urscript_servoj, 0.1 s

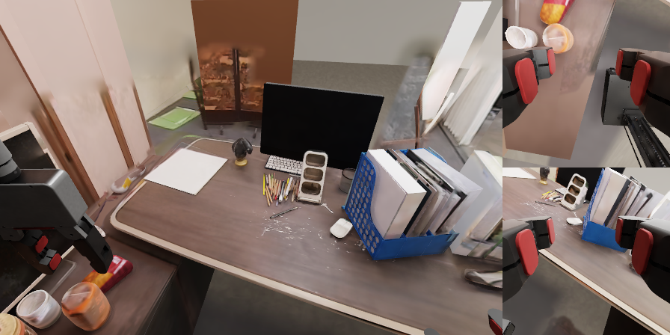R joints -106 37 -35 -116 76 -118 -87, 317 -426 255, 94 3 -33, 15 -93 33, 106. L joints -149 -62 126 -113 -72 133 -65, 462 436 262, 2 1 -100, -2 -100 -1, 106. Torso joints 592. Base. Camera 132 -1 810, 80 1 -60, 0 -100 -1
servoj([-1.8447, 0.6422, -0.6182, -2.0206, 1.3255, -2.0606, -1.5255]) # right
rq_move(0) # right
servoj([-2.6034, -1.0743, 2.2044, -1.9666, -1.2547, 2.3241, -1.1359]) # left
rq_move(0) # left
set_torso([0.592])
set_base([0.000, 0.000, 0.0000])

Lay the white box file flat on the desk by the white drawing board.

set_base([0.009, -0.005, 0.0136])
